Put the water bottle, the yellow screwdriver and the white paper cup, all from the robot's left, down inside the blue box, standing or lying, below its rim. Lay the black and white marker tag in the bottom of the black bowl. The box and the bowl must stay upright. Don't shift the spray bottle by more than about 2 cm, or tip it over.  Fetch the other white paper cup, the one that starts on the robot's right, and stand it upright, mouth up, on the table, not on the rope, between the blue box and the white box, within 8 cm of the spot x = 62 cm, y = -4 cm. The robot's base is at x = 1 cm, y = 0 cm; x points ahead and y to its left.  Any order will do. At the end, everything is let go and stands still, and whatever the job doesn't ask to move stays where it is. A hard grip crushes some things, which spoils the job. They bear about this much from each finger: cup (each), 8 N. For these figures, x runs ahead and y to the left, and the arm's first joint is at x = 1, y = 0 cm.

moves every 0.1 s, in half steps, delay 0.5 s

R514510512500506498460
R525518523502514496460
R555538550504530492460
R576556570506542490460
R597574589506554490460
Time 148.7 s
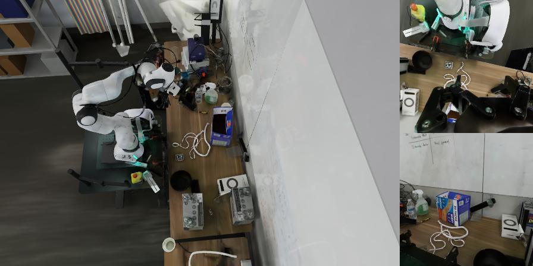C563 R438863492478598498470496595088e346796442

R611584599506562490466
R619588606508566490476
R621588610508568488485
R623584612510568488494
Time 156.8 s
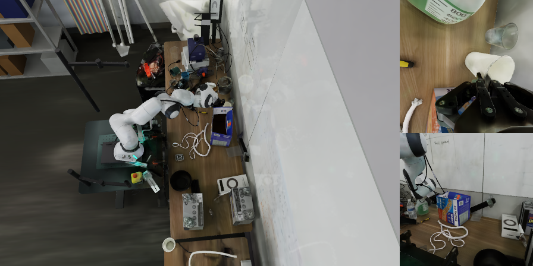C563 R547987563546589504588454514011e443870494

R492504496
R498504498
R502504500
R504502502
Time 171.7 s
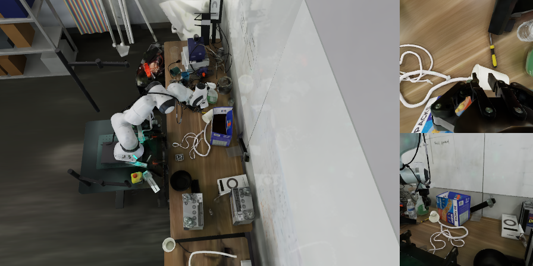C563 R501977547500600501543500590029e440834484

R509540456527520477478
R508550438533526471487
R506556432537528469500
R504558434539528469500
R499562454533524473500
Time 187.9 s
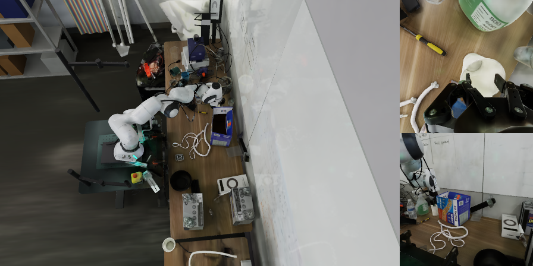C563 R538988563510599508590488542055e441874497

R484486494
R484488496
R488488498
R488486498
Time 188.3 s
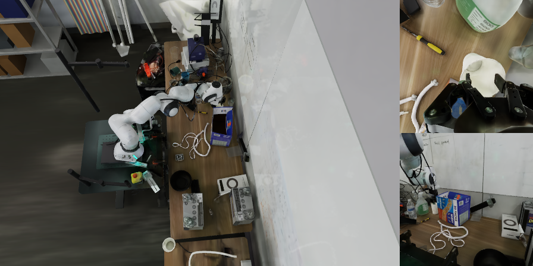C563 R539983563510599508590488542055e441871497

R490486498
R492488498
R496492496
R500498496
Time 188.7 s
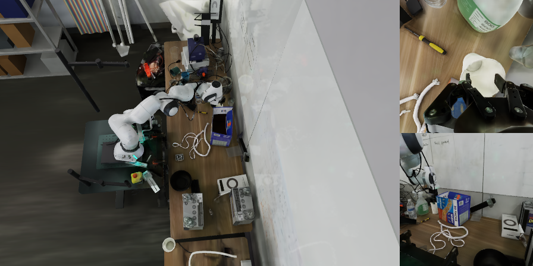C563 R538983563509599508590488542055e440869497

R502502496
R502504498
R504504498
R504502500
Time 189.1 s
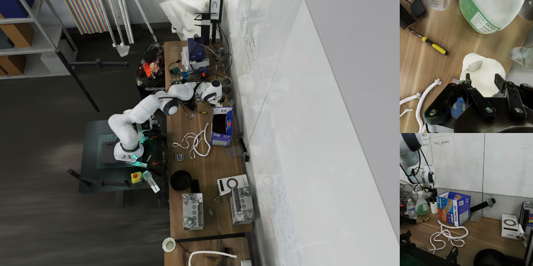C563 R536981563509599507590489542055e440867498

R506502500
R504502502
R504502502
R504502504
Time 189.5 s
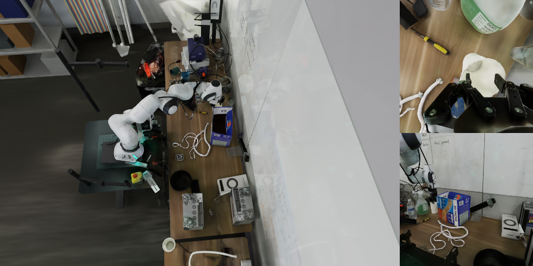C563 R536981562508599507590490542055e440866498

R504502504
R500484504500496500500
R496464504500494500500
R490430504500488502500
R480398501498484504500
R470372497496478506500
R458356491496474510500
R454346485494466512500
R453342479494458512500
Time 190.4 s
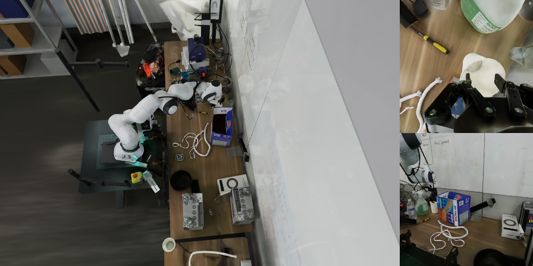C563 R537978563509599507589488544055e440863498

R455342471494452512500
R459342467494448512500
R466352447494442512500
R474362427494438512500
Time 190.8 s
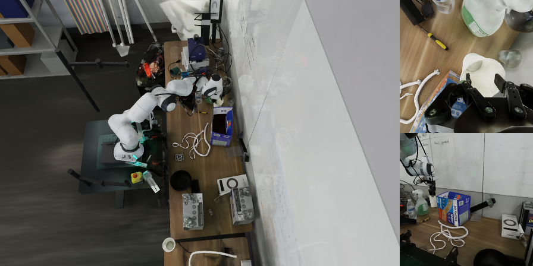C563 R537960565510599508582488555055e438852497

R483394395492438512500
R488424374492438510500
R492460358494444510500
R492486354494448508500
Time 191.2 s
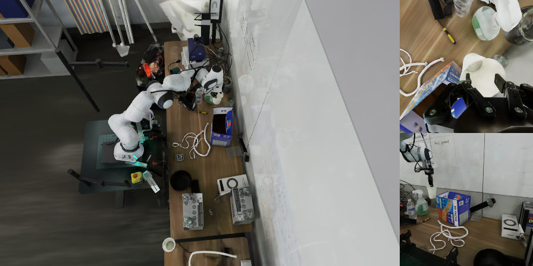C563 R535936562507600506566491575055e436838492

R493500352496452508500
R494506356496454506500
R496504376498458504500
R495502392500462502500
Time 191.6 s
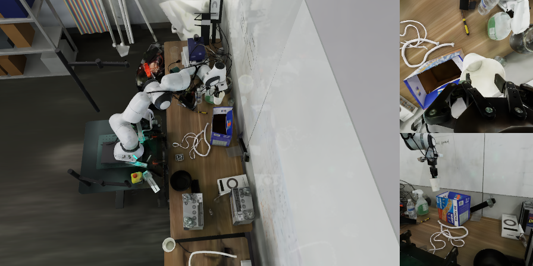C563 R537922547504600503540496592055e435828484

R492496426500472500500
R490494450502480500500
R489492478502488500500
R488490494502494500500
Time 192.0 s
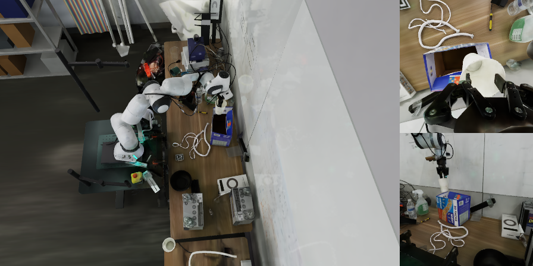C563 R540924524500600500518500598055e435822476

R490490500
R492490502
R494492500
R494492498
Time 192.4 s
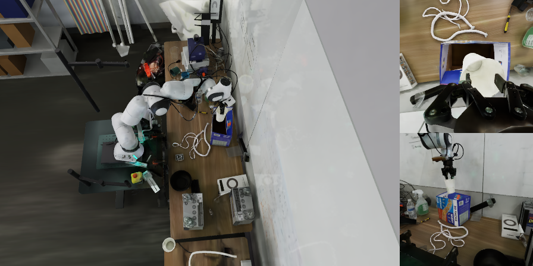C563 R540925514499600499506501600055e435820472

R494492498
R496494496
R498496498
hold
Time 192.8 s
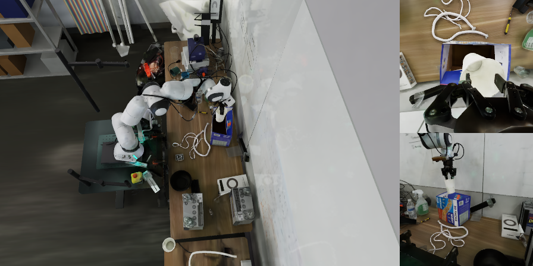C563 R540925514499600499505501600055e435819471

hold
hold
hold
hold
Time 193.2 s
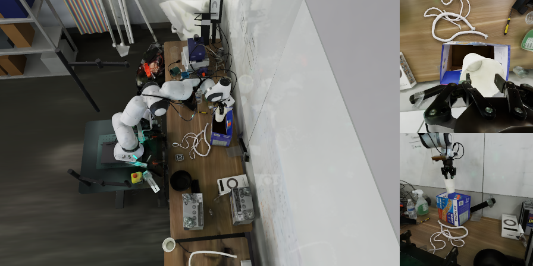C563 R539923514499600500505500600055e434818470

hold
R504520500
R504538498
R506572498
R508598496
R510616498
R512620498502502500500
R514614500504502500500
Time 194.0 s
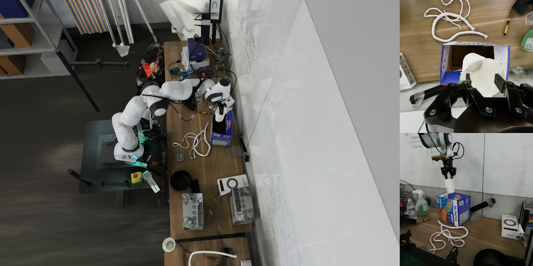C563 R538924514500600500505500600055e435818470

R514606502506502500500
R512598504510500500500
R510592506512500500500
R508590508514502500500
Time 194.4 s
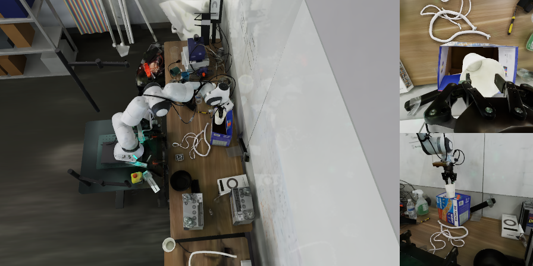C563 R538938513500600500505500600055e437822471

R508588510516502500500
R506586512518502501500
R506586512518502501500
R506584514518502501500
